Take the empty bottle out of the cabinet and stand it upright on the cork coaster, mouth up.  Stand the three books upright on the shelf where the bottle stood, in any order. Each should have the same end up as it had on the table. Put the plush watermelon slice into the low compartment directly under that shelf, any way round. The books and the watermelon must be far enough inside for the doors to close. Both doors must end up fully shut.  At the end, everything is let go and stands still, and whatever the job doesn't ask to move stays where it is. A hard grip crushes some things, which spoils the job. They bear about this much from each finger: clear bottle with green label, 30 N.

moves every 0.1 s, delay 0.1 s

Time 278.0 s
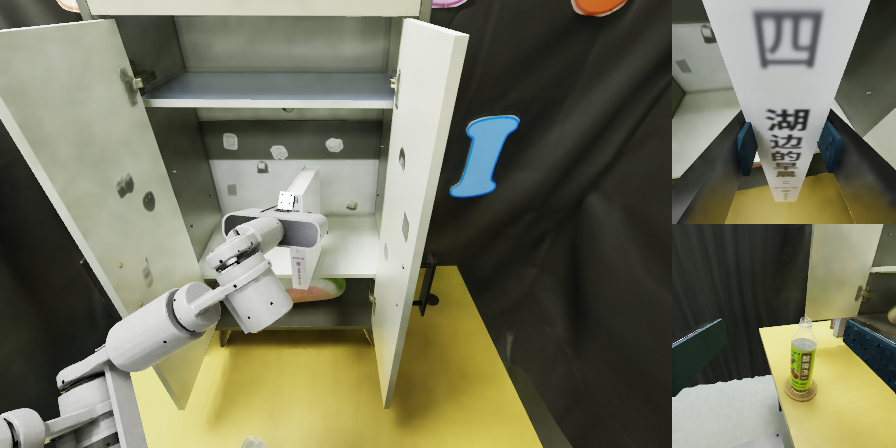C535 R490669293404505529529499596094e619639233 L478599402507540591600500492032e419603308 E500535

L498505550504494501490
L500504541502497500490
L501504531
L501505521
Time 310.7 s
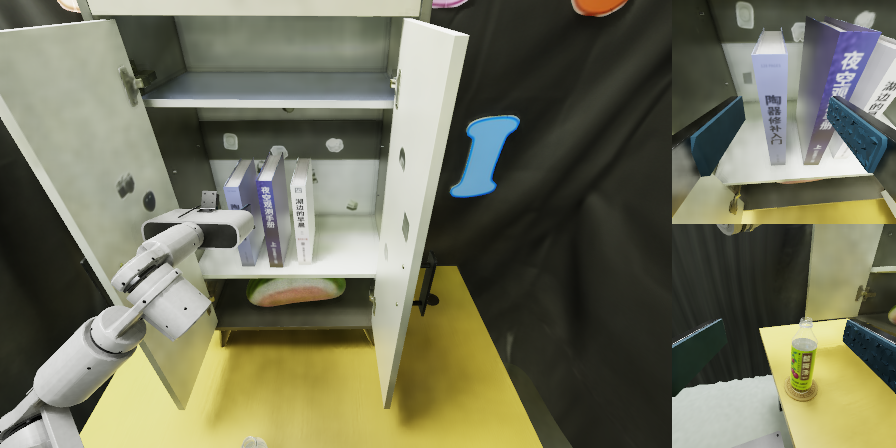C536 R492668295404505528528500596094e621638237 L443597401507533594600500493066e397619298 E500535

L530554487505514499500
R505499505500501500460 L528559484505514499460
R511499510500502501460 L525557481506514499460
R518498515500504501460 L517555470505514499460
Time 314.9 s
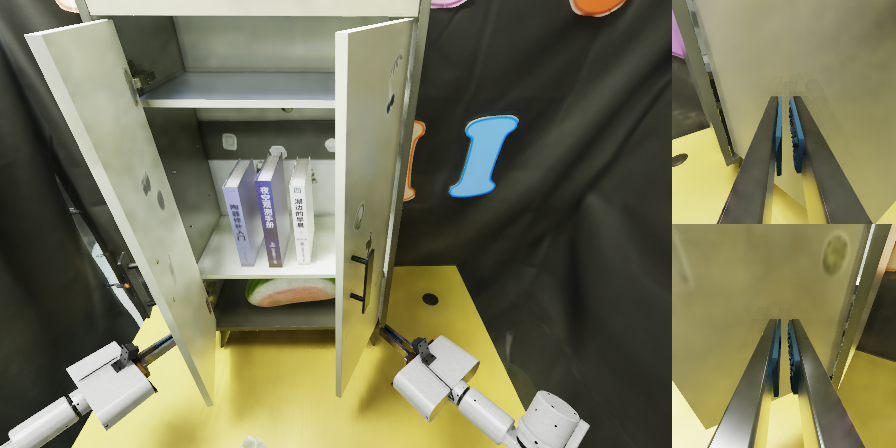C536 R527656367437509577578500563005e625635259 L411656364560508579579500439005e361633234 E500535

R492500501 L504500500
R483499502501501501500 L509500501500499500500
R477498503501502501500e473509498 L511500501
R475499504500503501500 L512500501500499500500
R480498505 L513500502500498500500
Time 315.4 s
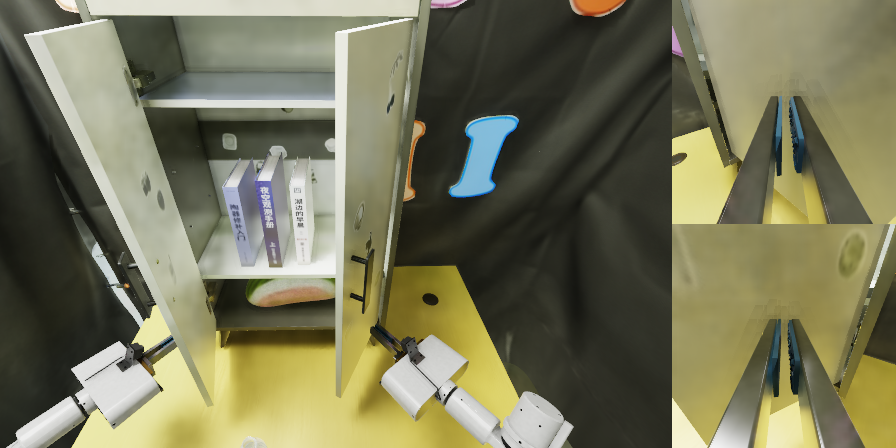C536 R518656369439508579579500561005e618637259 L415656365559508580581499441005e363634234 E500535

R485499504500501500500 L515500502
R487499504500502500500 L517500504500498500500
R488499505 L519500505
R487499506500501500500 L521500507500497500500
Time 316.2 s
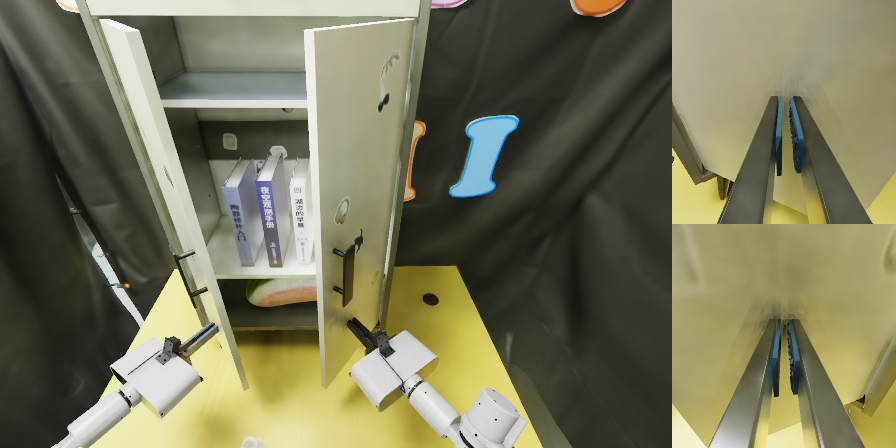C536 R507657374444509582582500557005e601639260 L430657371553509585585499447005e376639237 E500535

R477498519500504500500 L525499521501497500500
R478497522500504501500 L523499524501497500500
R478498525500504501500 L521498526500496499500
R480498526500504500500 L517498526500496499500
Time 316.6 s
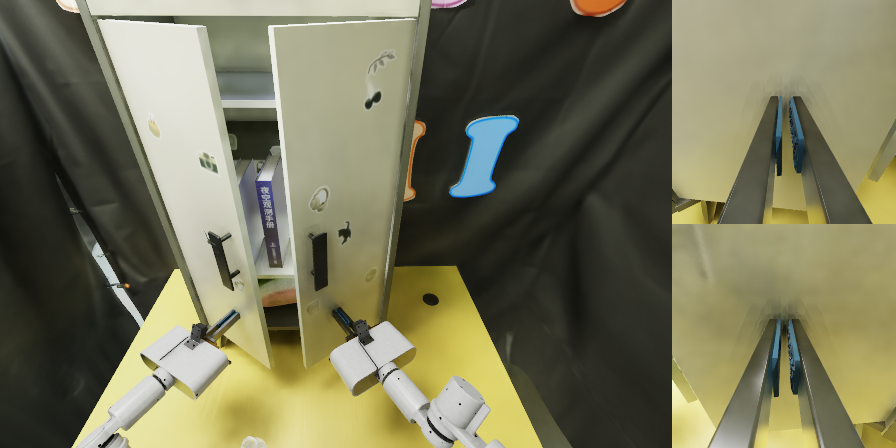C536 R499657382449509585586500552005e584638262 L440656381548508587588499452005e387642244 E500535

R482497526500503501500 L514498526500496500500
R487497525500503501500 L511498524500497500500
R490497522500503500500 L509498522500498500500
R492498518 L507498519500498500500
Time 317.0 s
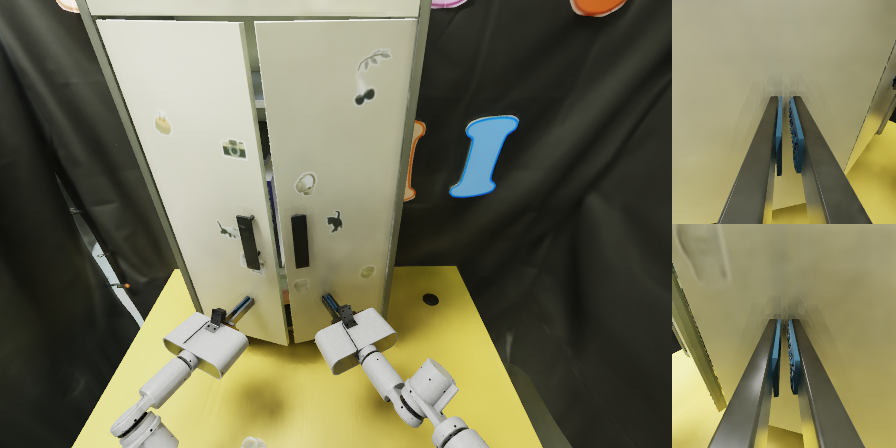C536 R492657394454509588588500547005e564631267 L446656392544508590590499456005e398642252 E500535

R494498515500502501500 L506498516500498500500
R496498512 L504499512
R497498510e496492512 L503499509501499500500
R498498505e501497508 L501499505
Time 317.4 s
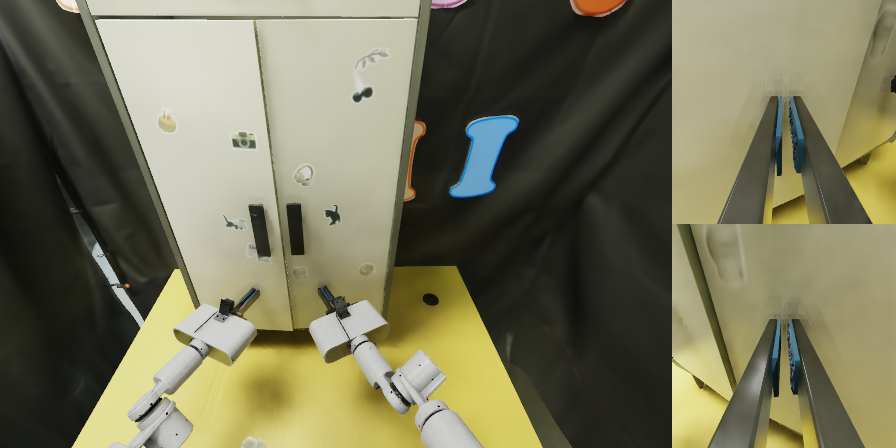C536 R489656399455509589589500545005e557626271 L447657398541509591591500459005e403641257 E500535

L501498501
hold
hold
R501500501 L500500502
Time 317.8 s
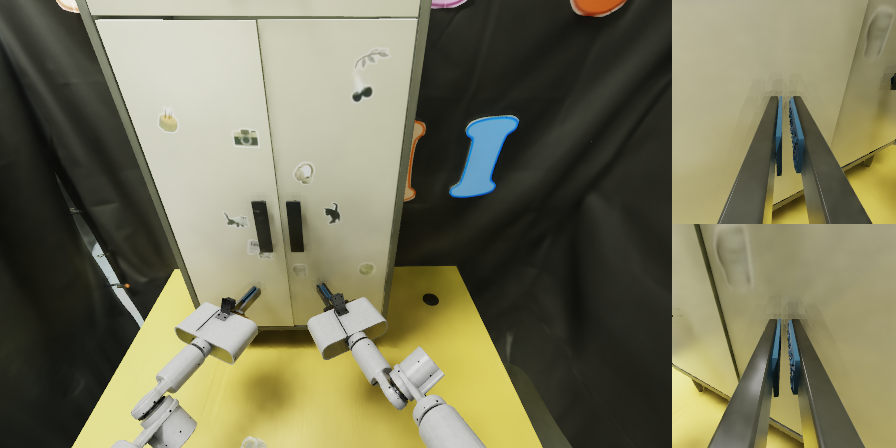C536 R489656400455509589589501545005e557625272 L448656398541508591591499459005e404641258 E500535

R500500502 L500500502
R500500503 L500499502
R500499503 L500499503
R500499503 L500499503
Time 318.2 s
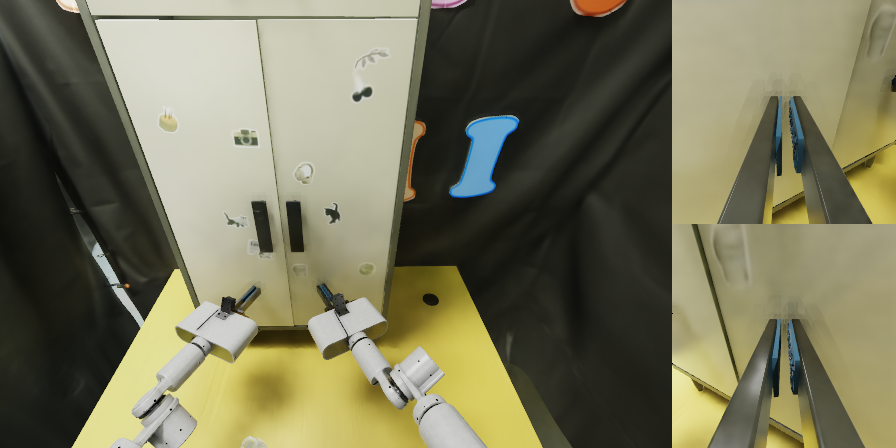C536 R489656401455509589589501545005e557625273 L448656399541508591591500459005e404641258 E500535

R500499502 L500499502
R501499503 L500499502
R500500503 L500499503
R500500500 L500500500
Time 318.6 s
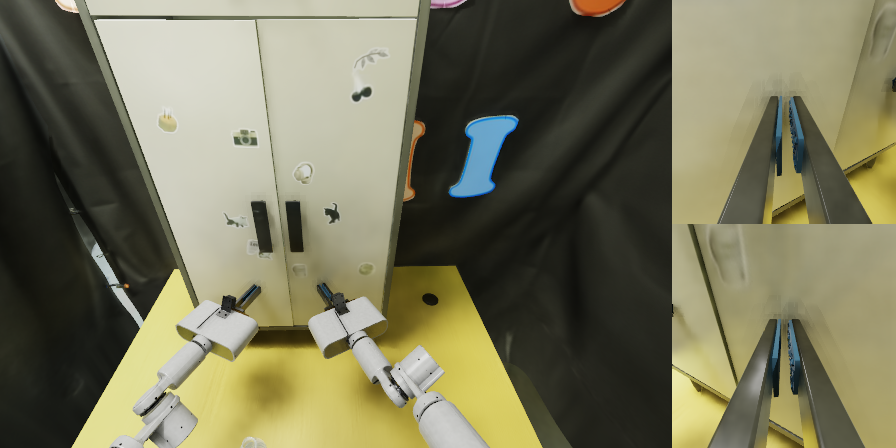C536 R489656401454508589589500546005e557625274 L448656400541508591591500458005e404640259 E500535

R500500500 L500500500
R500500499
hold
hold
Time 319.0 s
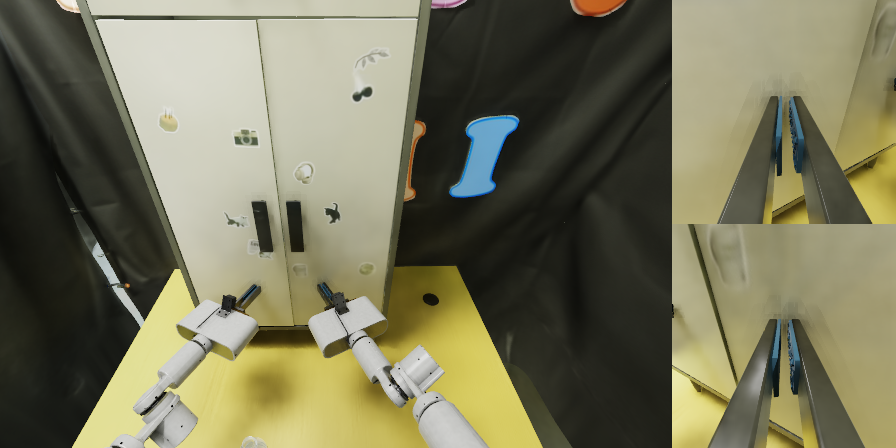C536 R489656401455509589589500545005e557625273 L448656400541508591591500459005e404640260 E500535

L500500501
L500500502
L500499503
L500499503
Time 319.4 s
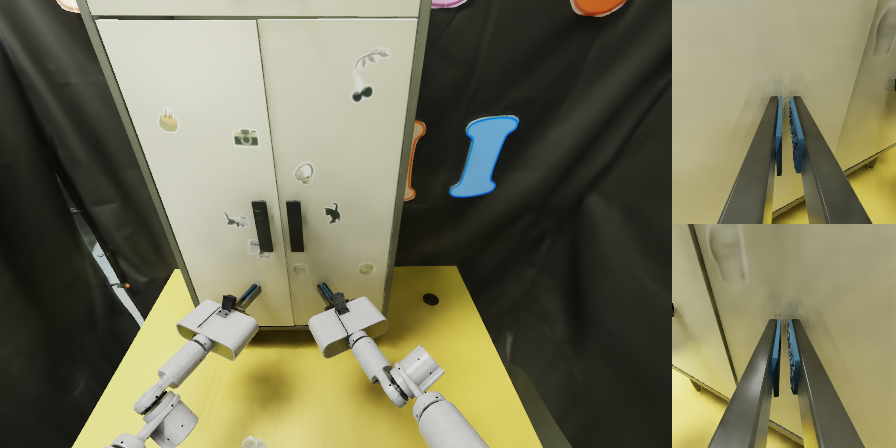C536 R489656401455509589589500545005e557624274 L448656400541508591591500458005e405640260 E500535

L500500500
L500500500
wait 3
R504499490 L495498487
R508498480 L490497474
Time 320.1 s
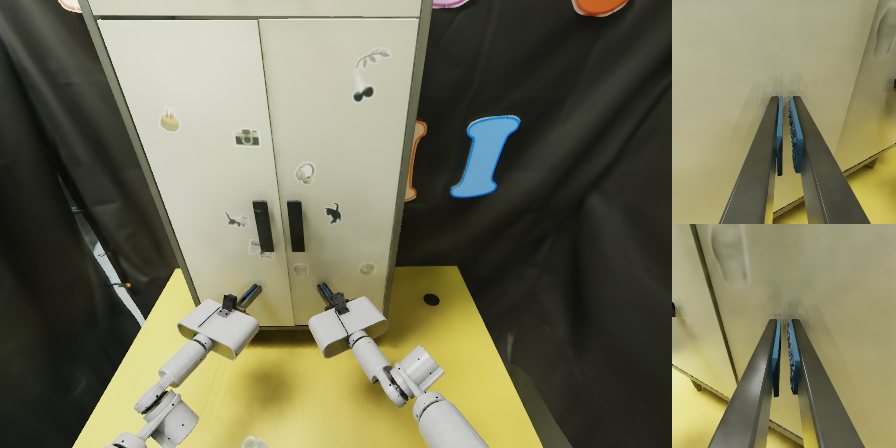C536 R489655401455508589589501545005e558626272 L448656400542508591591500458004e404640258 E500535

R514495461 L484497459
R522496445 L479497447
R520500449 L481500454
R516501460 L486500465
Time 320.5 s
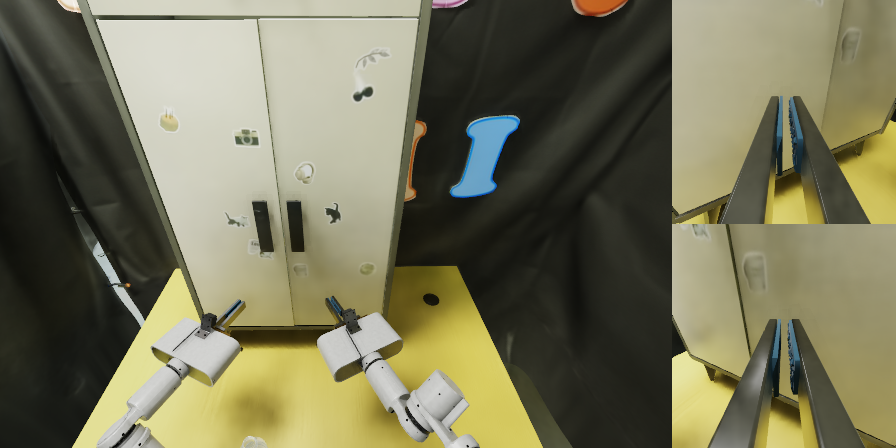C536 R496653384455508589589500545005e572636258 L440654383541508591591500459004e395643243 E500535

R509500479 L493500482
R502501494 L498501495
hold
hold
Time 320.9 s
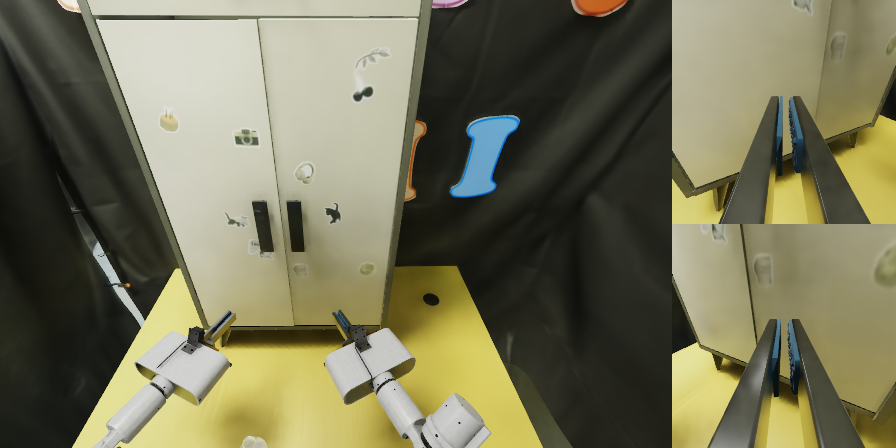C536 R499653376455508589589500546005e579639251 L438653376541508591591500459004e392643235 E500535

hold
R500500500500500500540 L501500500500500500540
R500500500500500500540 L501500500500500500540
R500499500500500500540 L500500500500500500540
R500499500500500500540 L500499500500500500540
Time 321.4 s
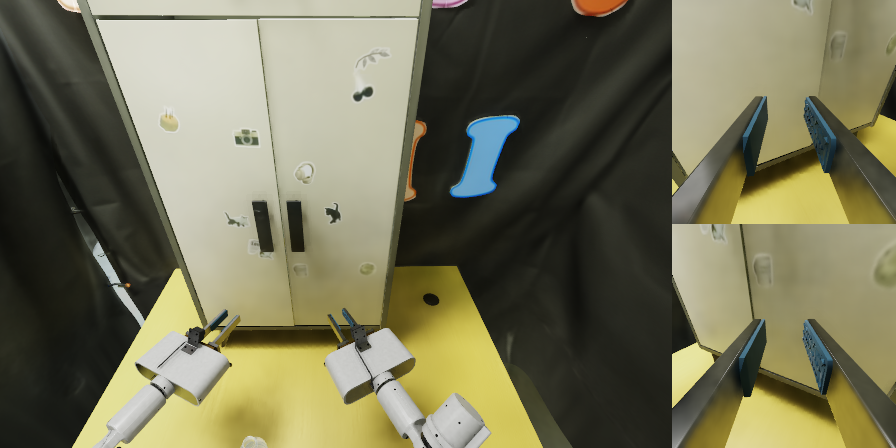C536 R500653376455508589589500546043e579639251 L438654376541508591591500459042e392643235 E500535

R500500500500500500540 L500500500500500500540
R500500500500500500538 L500500500500500500538
R500500500500500500525 L500499500500500500525
R500500500500500500512 L500499500500500500512
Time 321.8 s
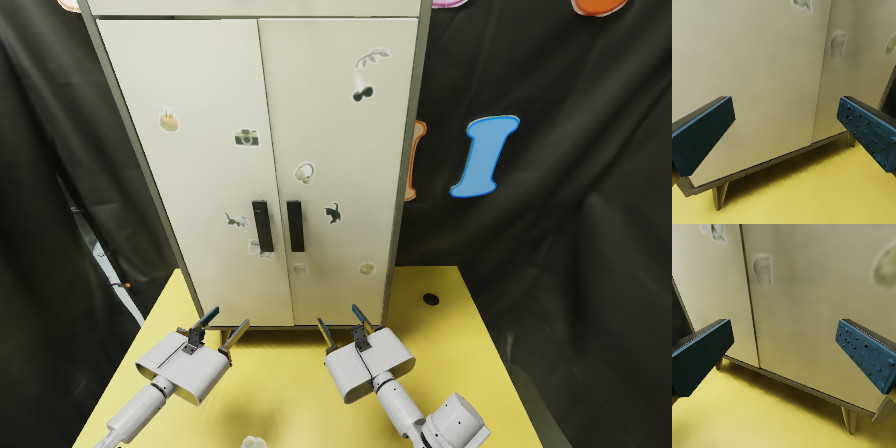C536 R500653376455508589589500546088e579639251 L438654376541508591591500459088e392643235 E500535

hold
hold
hold
hold
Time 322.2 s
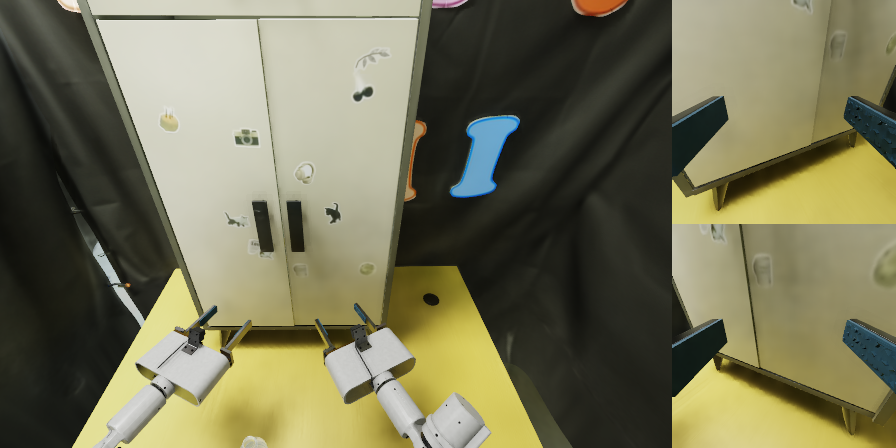C536 R500653376455508589589500545094e579639251 L438654376541508591591500459094e392643235 E500535

hold
hold
hold
hold
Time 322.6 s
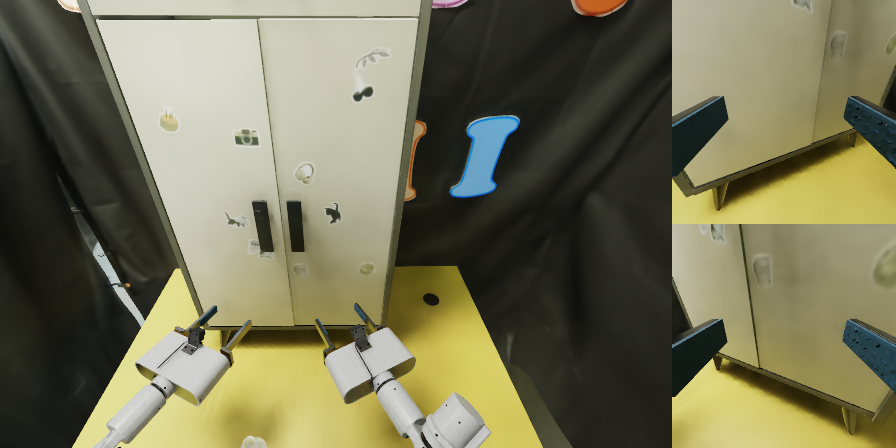C536 R500653376455508589589500545094e579639251 L438654376541508591591500459094e392643235 E500535

hold
hold
hold
hold
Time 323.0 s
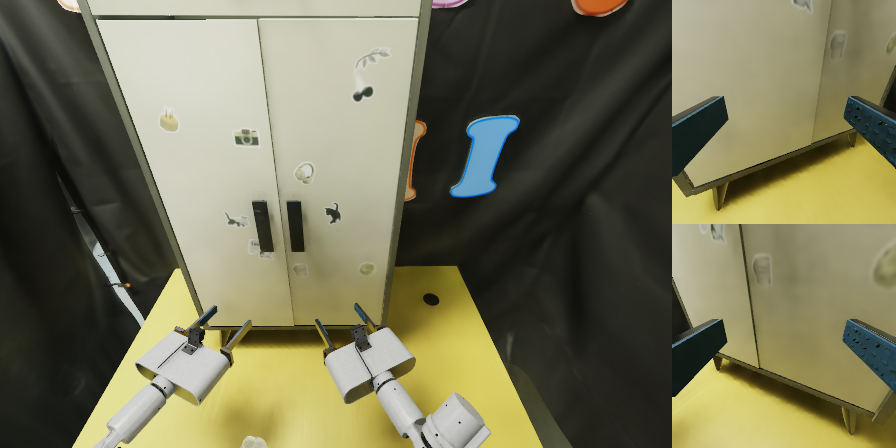C536 R500653376455508589589500545094e579639251 L438654376541508591591500459094e392643235 E500535

done
